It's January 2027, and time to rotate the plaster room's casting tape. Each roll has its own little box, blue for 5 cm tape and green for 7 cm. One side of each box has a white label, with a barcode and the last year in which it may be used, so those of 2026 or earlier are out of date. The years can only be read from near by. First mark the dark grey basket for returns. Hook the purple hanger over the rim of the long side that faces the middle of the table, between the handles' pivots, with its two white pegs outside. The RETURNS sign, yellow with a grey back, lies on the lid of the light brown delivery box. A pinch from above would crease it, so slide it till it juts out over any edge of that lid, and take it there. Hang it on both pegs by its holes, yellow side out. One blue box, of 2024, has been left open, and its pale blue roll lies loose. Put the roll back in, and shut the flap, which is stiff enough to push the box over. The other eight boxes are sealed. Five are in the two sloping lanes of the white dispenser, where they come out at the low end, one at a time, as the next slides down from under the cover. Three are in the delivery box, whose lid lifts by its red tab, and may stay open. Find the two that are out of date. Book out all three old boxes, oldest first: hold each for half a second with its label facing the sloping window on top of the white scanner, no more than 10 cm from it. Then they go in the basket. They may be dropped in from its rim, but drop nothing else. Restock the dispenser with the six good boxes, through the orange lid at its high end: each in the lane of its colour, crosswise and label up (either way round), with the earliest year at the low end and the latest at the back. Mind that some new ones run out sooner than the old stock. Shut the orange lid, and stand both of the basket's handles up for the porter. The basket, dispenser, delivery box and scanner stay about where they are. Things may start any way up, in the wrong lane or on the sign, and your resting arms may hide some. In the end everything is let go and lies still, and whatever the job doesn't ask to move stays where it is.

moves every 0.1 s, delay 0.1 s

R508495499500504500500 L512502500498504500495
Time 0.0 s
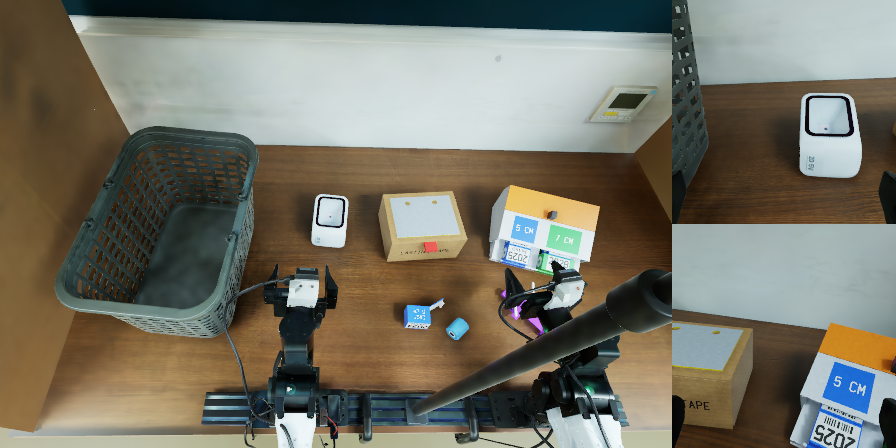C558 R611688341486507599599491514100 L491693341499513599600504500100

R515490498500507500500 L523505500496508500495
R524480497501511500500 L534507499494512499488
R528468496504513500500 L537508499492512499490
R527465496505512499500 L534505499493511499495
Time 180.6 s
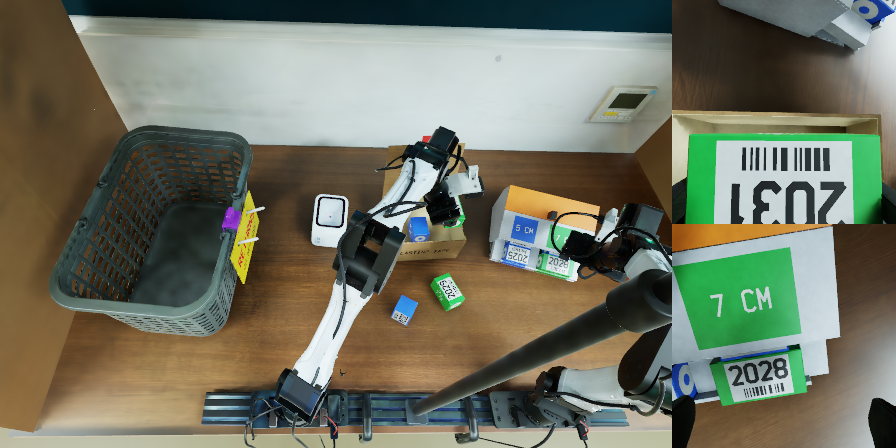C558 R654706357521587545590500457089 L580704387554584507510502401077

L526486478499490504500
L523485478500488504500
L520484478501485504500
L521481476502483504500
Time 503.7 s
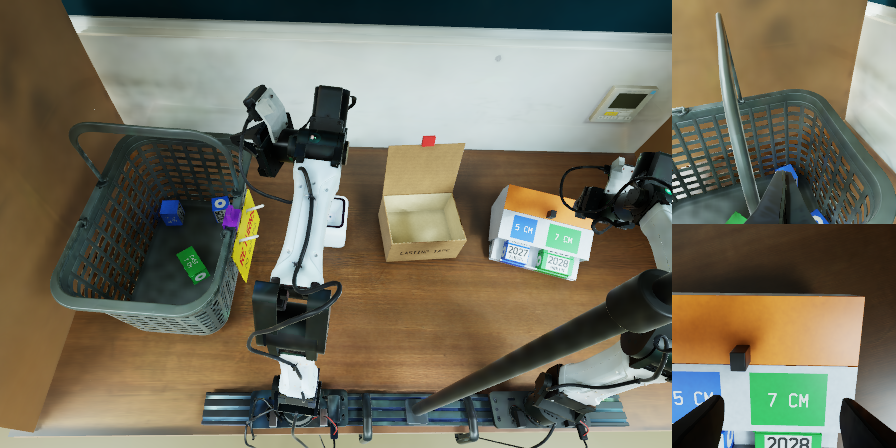C558 R654686378514582555597500474060 L460635376408522533534504594000

L507499508504499500500
L506500508503499500500
L506501508503500500500
L506500508504500500500
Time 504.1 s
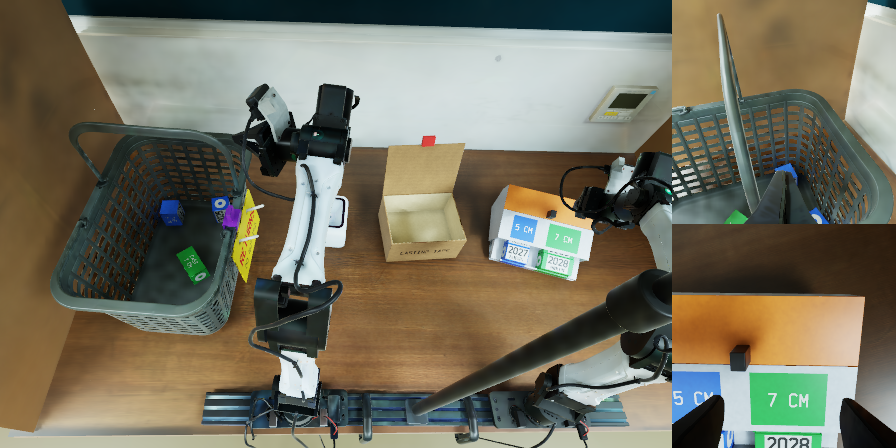C558 R654686378514582555597500474060 L462635376408522532534504594000

L506501508503500500500
L504501507
L502501505
hold
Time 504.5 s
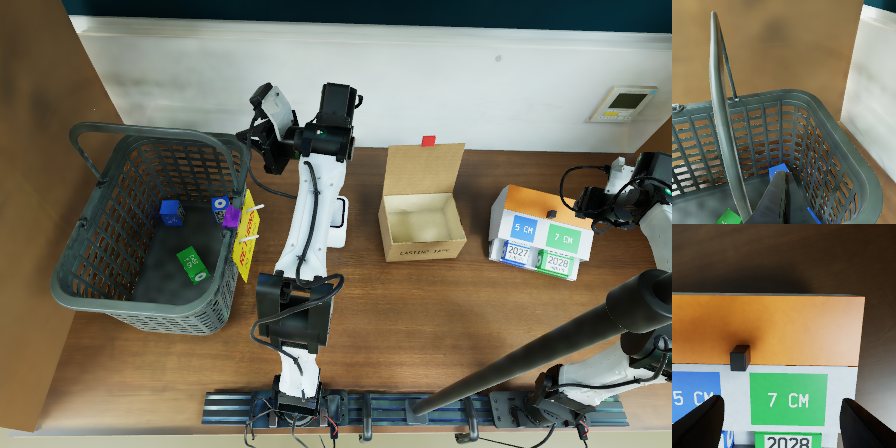C558 R654686378514582555597500474060 L463635378408521533534502594000

L501498500
hold
hold
hold
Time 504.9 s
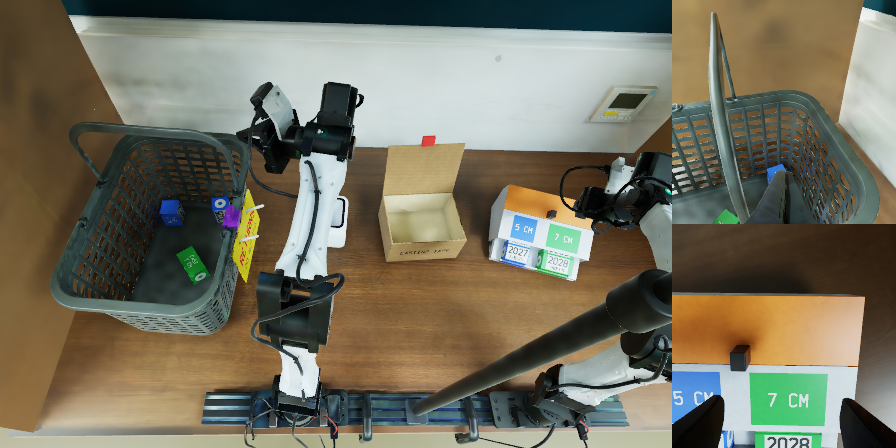C558 R654686378514582555597500474060 L463635378408521533534501594000

hold
L503497493501501498507
L506493485502503495507
L503490474503503491510
L498487464505503487507
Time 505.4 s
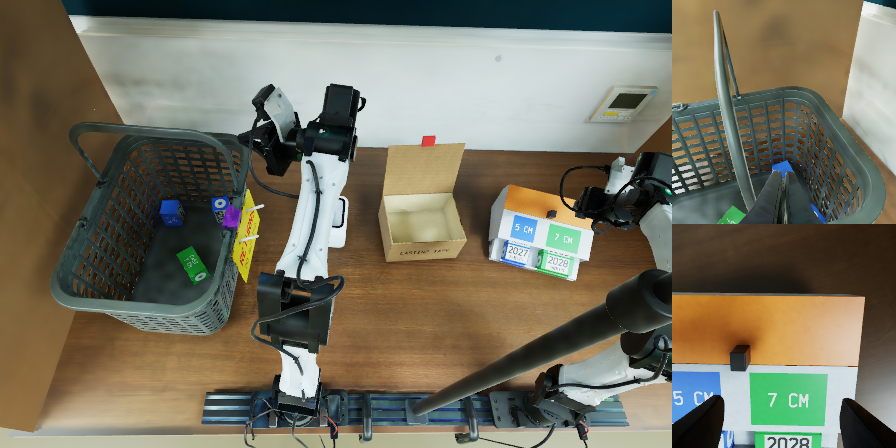C558 R654686378514582555597500474060 L464636376408523533534505594005

L494484456508502484510
L491484453508501483507
L493490467507501487500
L489499469504499487510
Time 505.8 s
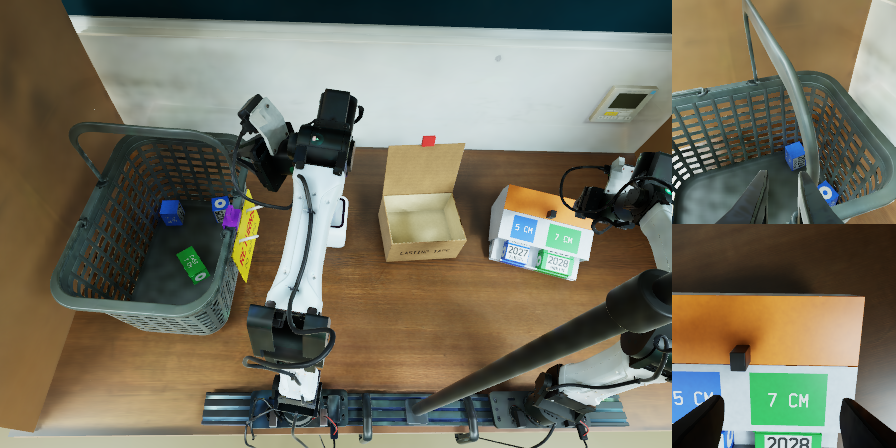C558 R654686378514582555597500474060 L463631363412533535536500593016

L486506466499499486510
L483508459497498484505
L488505468500499487500
L489506468500499488510
